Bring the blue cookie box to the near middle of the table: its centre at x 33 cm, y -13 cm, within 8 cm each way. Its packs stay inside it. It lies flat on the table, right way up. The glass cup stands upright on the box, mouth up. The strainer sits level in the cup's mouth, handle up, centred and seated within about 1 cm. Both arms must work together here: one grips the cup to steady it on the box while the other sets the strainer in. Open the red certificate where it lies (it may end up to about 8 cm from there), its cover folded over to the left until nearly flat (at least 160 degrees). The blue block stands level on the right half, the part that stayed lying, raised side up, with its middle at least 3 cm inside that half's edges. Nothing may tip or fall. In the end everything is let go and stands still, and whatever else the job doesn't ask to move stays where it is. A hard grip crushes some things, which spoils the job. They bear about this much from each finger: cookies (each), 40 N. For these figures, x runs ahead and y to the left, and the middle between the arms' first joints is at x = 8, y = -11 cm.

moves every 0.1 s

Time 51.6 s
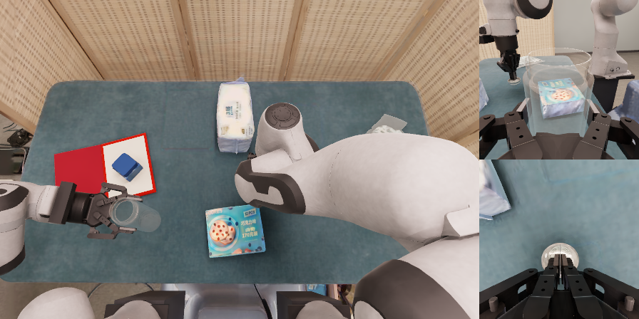C570 R521707316501600501596499472002e548564236 L438681278597521490489504401064e382574210

R498410492 L555478488497502506490e575457509
R495411485498498501498 L570494484496503506490
R491414478497497500498 L575502482495503504490
R484418471496497500498 L574508485496502504490
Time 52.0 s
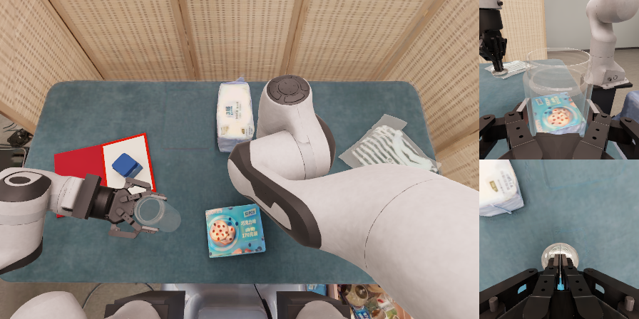C570 R521682312503600500596497472002e549559215 L457674276596524483482503402064e395566211

R477421467495497500498 L571508488497501503490
R474429465495497500498 L568506491497500502490
R473435464495498500498 L566504492497500502490
R471437461495499500498 L563503493497500501490
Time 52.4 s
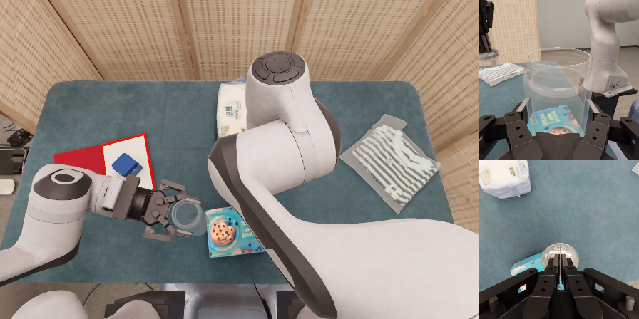C570 R516662303506600498596493474002e551558198 L477674273594525478477502403064e400564214

R469437457494500499498 L560502493497500501490
R465439451493500499498 L555502494497500501490
R462441446493500498498 L550503494
R460456443493500498498 L542510495498499502490
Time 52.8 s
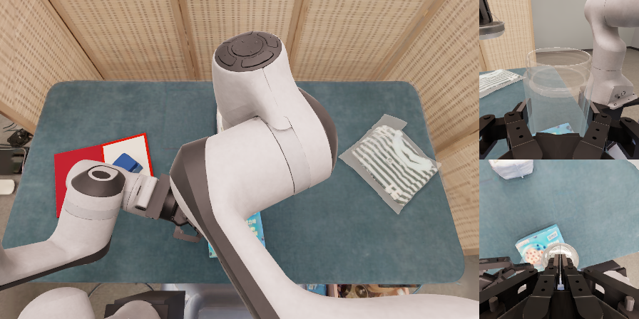C570 R508645290510599493596488474002e552560188 L493672272593524474473502404064e403563219

R460470442493500498498 L535516497498498502490e547491522
R464484448493499499498 L521526499499498503490e564489524
R469491455493499499498 L509536502500497504490
R479504470494499500498 L500538503501498505490
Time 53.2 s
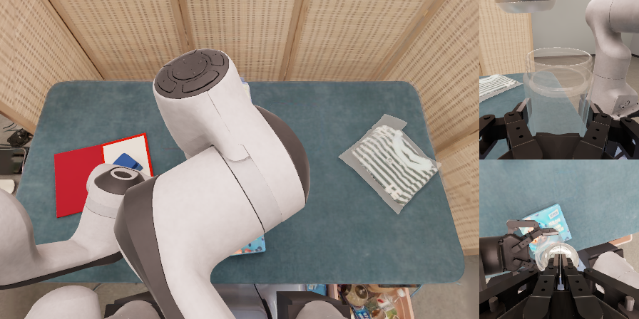C570 R499641276514598489595484475002e553561182 L501673270594520473472500404064e412562225

R486514481495500501498 L496536505502498506490
R491522488496500502498 L495531506502498507490
R492528492496500502498 L496527506502497506490e578501505
R491529494497500503498 L496524506502497505490
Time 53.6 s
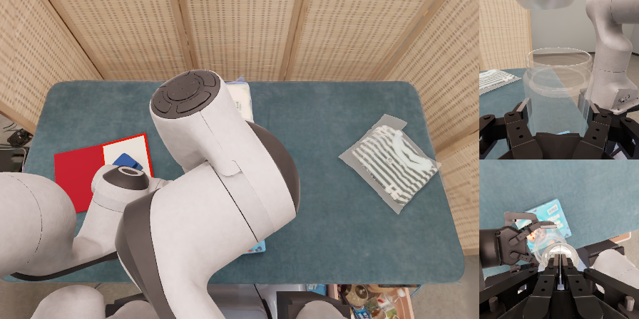C570 R499646274515598488595482474002e553561182 L501678270593522472472499404064e430560228

R489527494497500503498 L497522504502497504490
R488523495497500503498 L497520504502497504490
R487519495497499503498 L496519504502496504490
R487514495497499503498 L496516505502496503490
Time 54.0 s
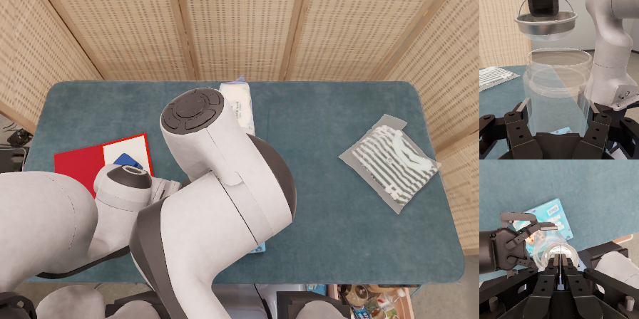C570 R499653274515598488595482474002e553561183 L501680270593524471471499404064e438561228

R486511495497499503498 L496514505502495502490
R487507495498500503498 L496513504502496502490
R487504496498500503498 L496513504501496502490
R487503495497500503498 L496513502501496502490
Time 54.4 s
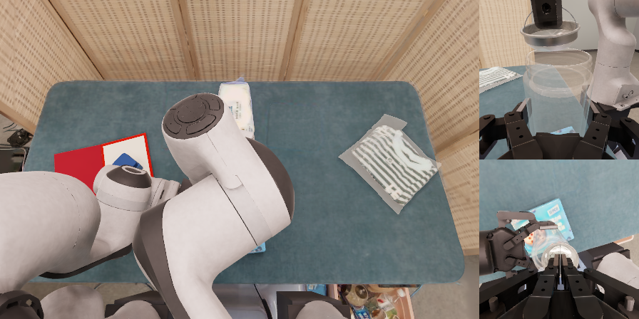C570 R499655274515598488595482474002e553561183 L501680271593524474473500404064e440561228

R487502495497500503498 L496513500500497503490
R487502495497500503498 L496511498
R487502495497500503498 L498506497
R489501497498499502498 L499503497
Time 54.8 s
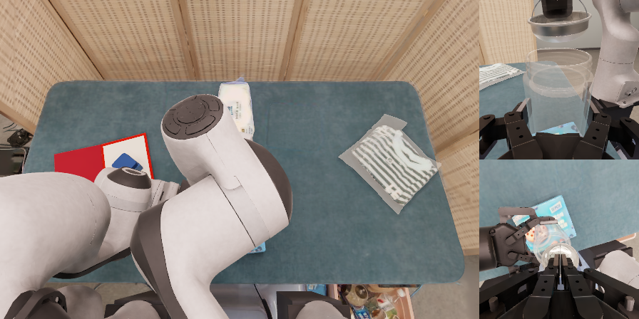C570 R498655273514598487595483474002e553561184 L500682272594525475474500403064e444562229

R493500499 L499503497
R496499501 L499503497e500500500
R498498502 L499503497e500500500
R499498503 L499503497
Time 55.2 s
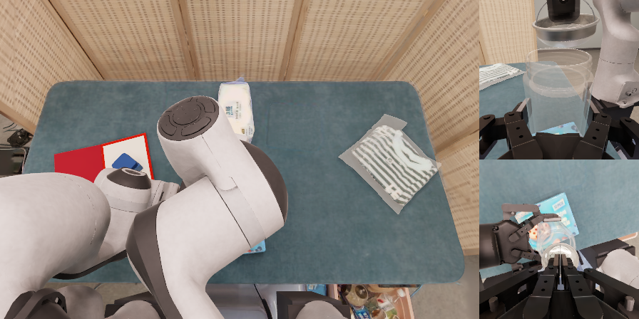C570 R496656272513598486595484475002e552561184 L500682272594525476475500403064e444562228

R500498503 L499503497
R501499502 L499503498
R502499501 L499503498
R502499500 L499503498
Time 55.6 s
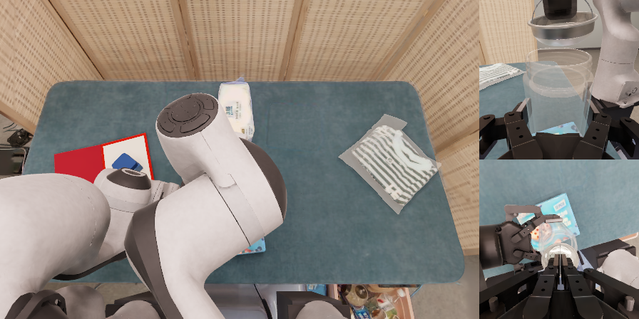C570 R496655272512598486595484475002e552561185 L500682272594525476475500403064e444562228

R502499500 L499503498
L499503498
L499503498
L499503498
L499503498
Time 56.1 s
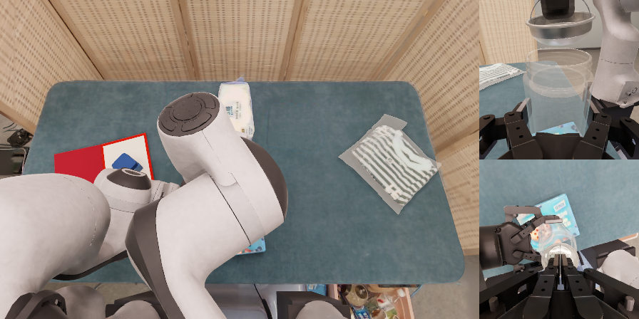C570 R496655273512598486596484475002e552561185 L500682272594525476475500403064e444562228

L499503498
L499503498
L499503498
L499503498
R503501499 L499503498
R505502499 L499503498
R505503499 L499503498
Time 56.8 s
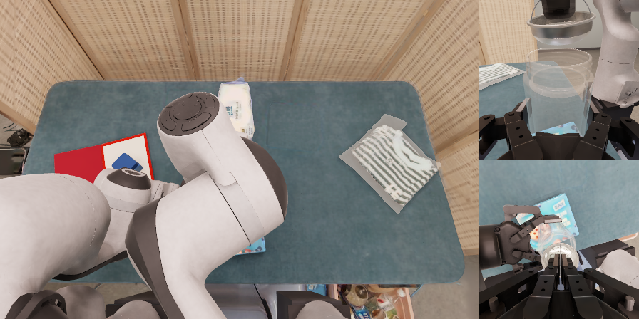C570 R496655273513598486596484475002e552561185 L500682272594525476475500403064e444562228

R504505499 L499503498
R504509498 L499503498
R503513498 L499503498
R503514498 L499503498
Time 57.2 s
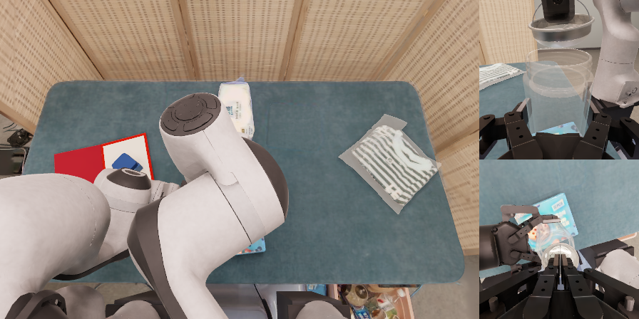C570 R497656272513598485596483476002e552561185 L500682272594525476475500403064e444562228

R502516499 L499503498
R500518501 L499503498
R500517502 L499503498
R499518503 L499503498
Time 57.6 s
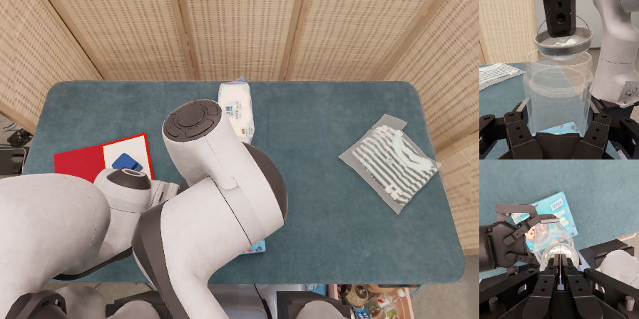C570 R497659272514598485595483476002e551561185 L500682272594525476475500403064e444562228

R498517503 L499503498
R498516503 L499503498
R499515502503501502498 L499503498
R499515502506501505498 L499503498
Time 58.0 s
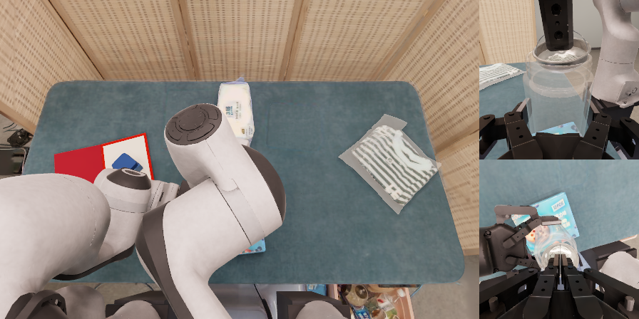C570 R497662272513598485596484476002e551560186 L500682272594525476475500403064e444562228

R500514501508501507498 L499503498
R501513499510500508498 L499503498
R503509497511500509498 L499503498
R503506497512500509498 L499503498
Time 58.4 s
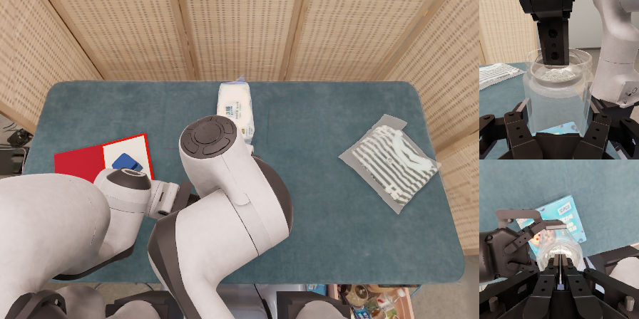C570 R497665273507599490596491474002e552561183 L500682272594525476475500403064e444562228

R503505497513500509498 L499503498
R502505497510500507498 L499503498
R502505497508500505498 L499503498
R502506497505500504498 L499503498
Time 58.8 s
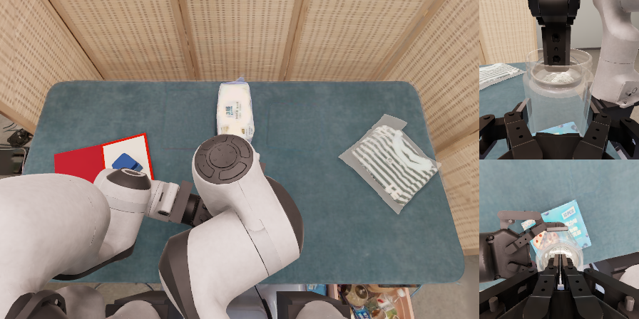C570 R497666273503600497596496474002e554563178 L500682272594525476475500403064e444562228

R501506498504500503498 L499503498
R501507498503500503498 L499503498
R501506498503499503498 L499503498
R501505498503499503498 L499503498
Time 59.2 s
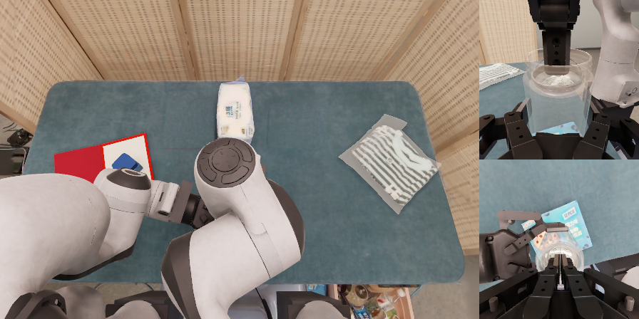C570 R497667273502600498596497474002e554563177 L500682272594525476475500403064e444562228

R501505498503500502498 L499503498
R501504498503500502498 L499503498
R501504498503500502498 L499503498
R501504498502500502498 L499503498
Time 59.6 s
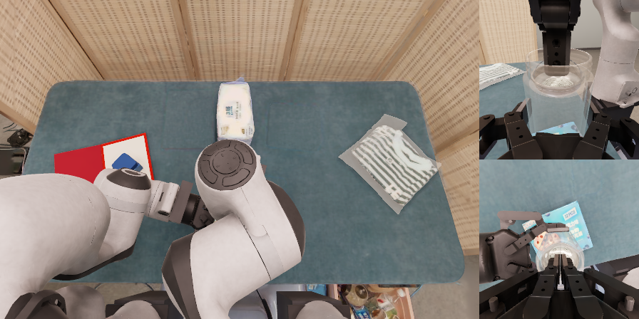C570 R497667273502600499597498474002e554563177 L500682272594525476475500403064e444562228

R501504498 L499503498
R501504498 L499503498
R501504498 L499503498
R501504498 L499503498
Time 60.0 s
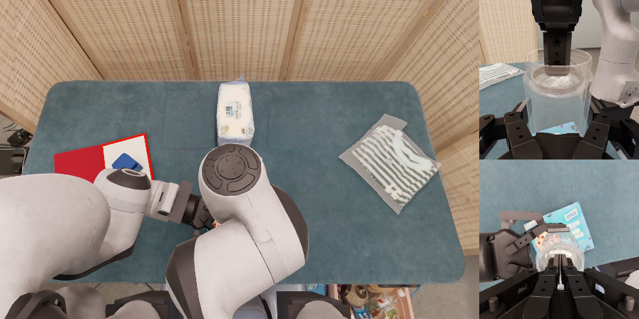C570 R497667273500600500597500474002e556564176 L500682272594525476475500403064e444562228

R501504498 L499503498
R501504498 L499503498
R501504498 L499503498
R501502499499500500514 L499503498
R500500500499500500509 L499503498
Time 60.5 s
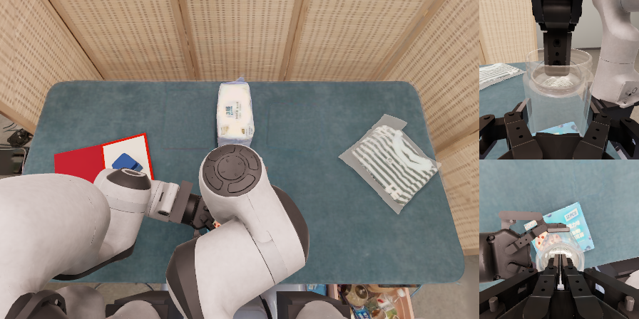C570 R497667272500600500597500474008e556564176 L500682272594525476475500403064e444562228

R500500500499500500509 L499503498
L499503498
R499490501 L499503498
R499481501 L499503498
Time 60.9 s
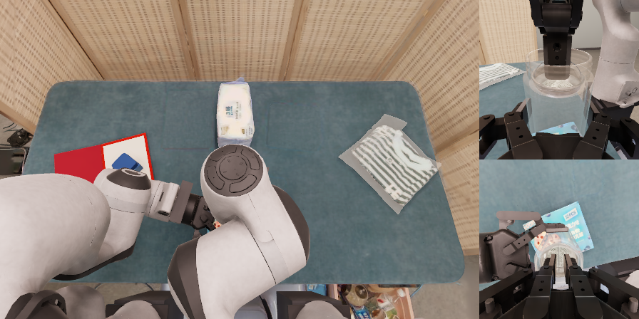C570 R497667272500600500597500474011e556564176 L500682272594525476475500403064e444562228

R498471501 L499503498500501501521
R499463499 L499503498500501501521
R501453499 L499503498500501501521
R504446498 L500502499500501500513
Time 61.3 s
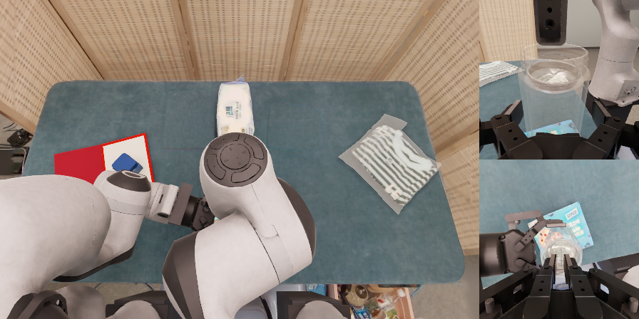C570 R497659273498600499596501473011e557565174 L500684270593526476475499403085e444562228

R513448499 L501499502
R522452500 L502497505
R529463501501499497500 L489490509
R533471501501500496500 L476485513e460495500
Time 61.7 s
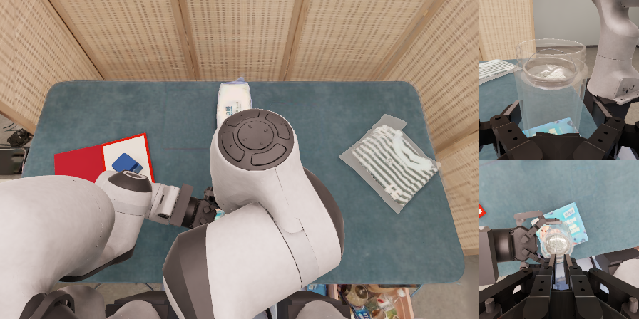C570 R500647272496600499596504474011e560567169 L499684270593528475474500403085e444562228

R531477501501500495500 L465481514
R529481501501500495500 L460477514
R525484501501499495500 L464473514499498496500e397496488
R523486501501499495500 L470470514499498494500e403499484
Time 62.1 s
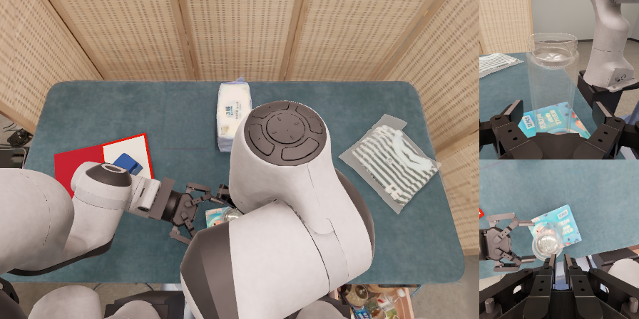C570 R505644272496600500596504474011e562569166 L487683273592531474473499404085e433561228

R519489502500500495500 L475470512499498494500
R516491502500500495500 L479473511499499495500
R515492502500500495500 L483478509499499496500
R514493502501500495500 L486482507
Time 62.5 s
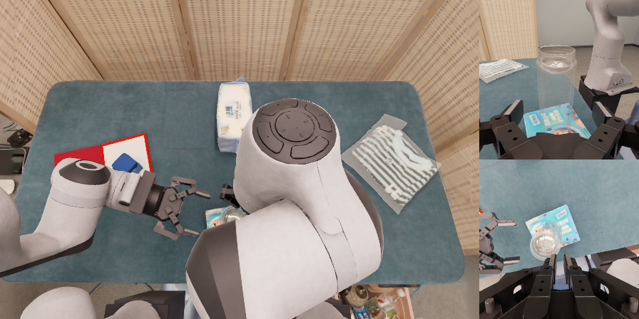C570 R506643272495600499596504474011e563569165 L480678276593527476475500403085e419561225

R514493502501500495500 L489486505
R513493502501500495500 L491487504
R511493502501500496500 L494488503
R506494502500500497500 L497488502
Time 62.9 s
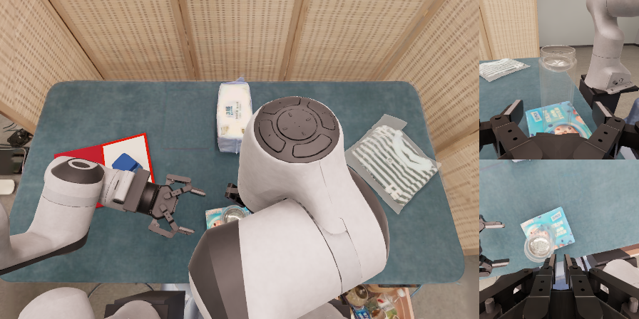C570 R509642272499600500597501474011e562570164 L477677277593528477476500403085e417561224

R502496501 L499489501
L499489501
L499489501
R498502500 L499489501
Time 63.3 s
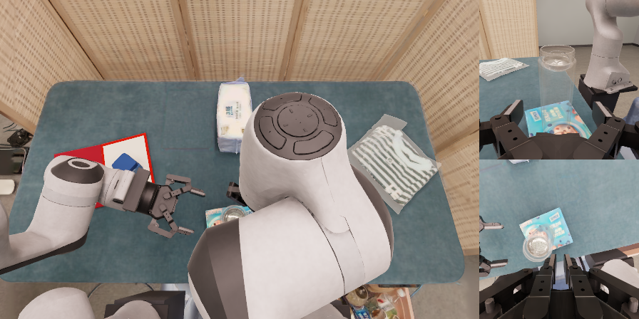C570 R510641272500600500597500474011e562570164 L477677277593528476475499403085e416561224

R499502500 L500488502
L500489502
L501492502
L502495501
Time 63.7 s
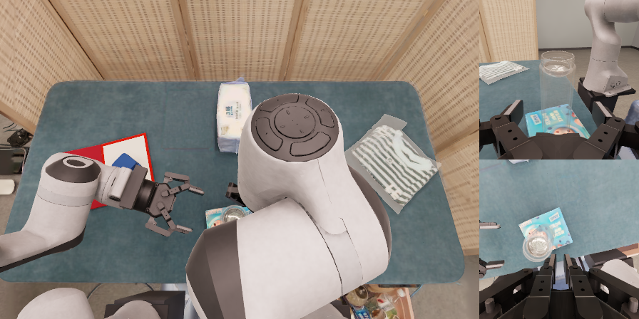C570 R510641272500600500597500474011e562570164 L476674278593526475475499403085e412561222

L502499500
L501502498
L501504497
L500505497
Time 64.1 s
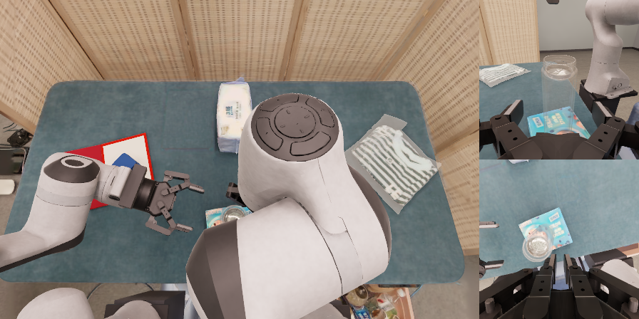C570 R510641272500600500597500474011e562570164 L477674278594525476475500403085e410562222

L500505497
L500504498
L500504499
L500503500
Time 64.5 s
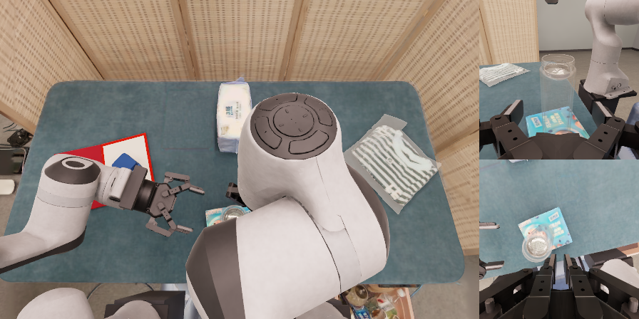C570 R510641272500600499597500474011e562570165 L477674277594525476475500403085e410562222

L500503500
L500503500
L499502500
L499502500
L499502500
L499502500
hold
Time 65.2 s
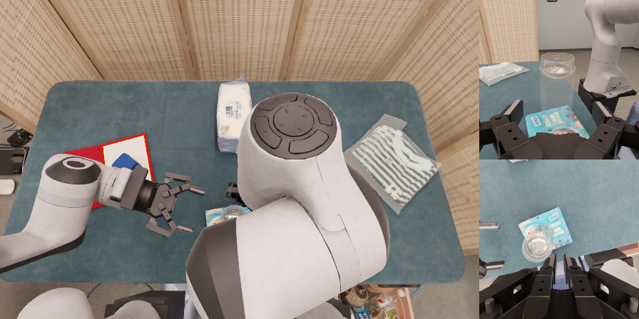C570 R510641272500600500597500474011e562570165 L477675277594526476475499403085e410562222

hold
hold
hold
L501498501
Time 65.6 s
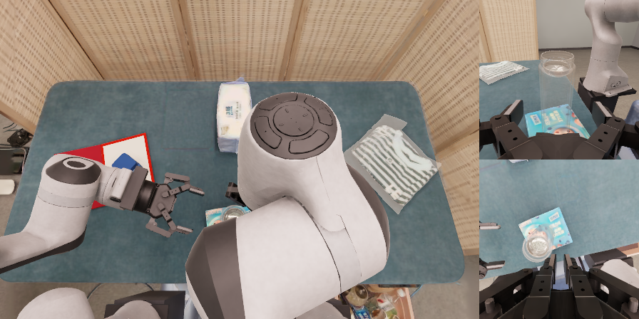C570 R510641272500600500597500474011e562570165 L477675277593526475475499403085e411561222

L501498501
L501498501
L501498501
L501498501
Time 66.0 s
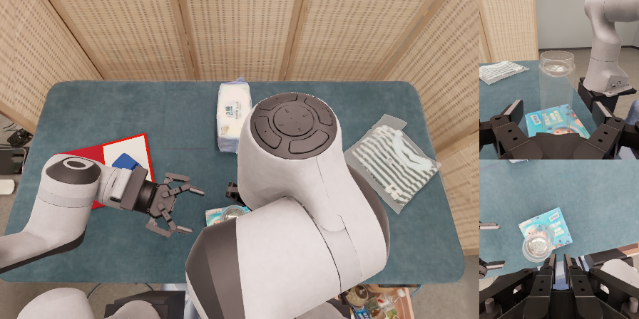C570 R510641272500600500597500474011e562570165 L477675277593526475475500403085e411561222

L501498501
L501498501
L501498501
L501498501
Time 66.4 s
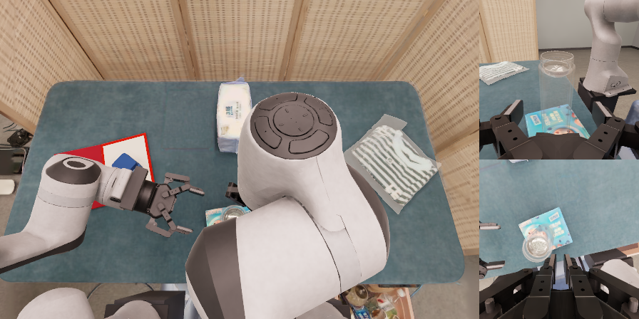C570 R510641272500600500597500474011e562570165 L477675277593526475475500403085e411561222

L501499501
hold
hold
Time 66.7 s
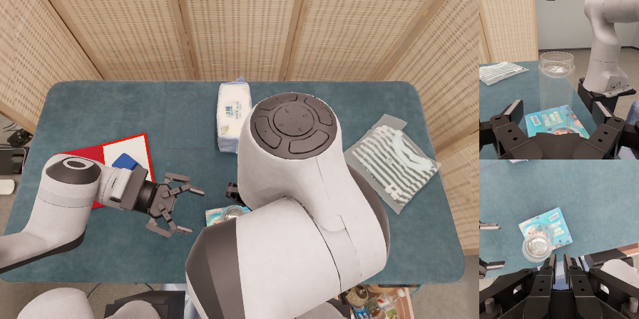C570 R510641272500600500597500474011e562570165 L477675277593526475475500403085e411561222

done
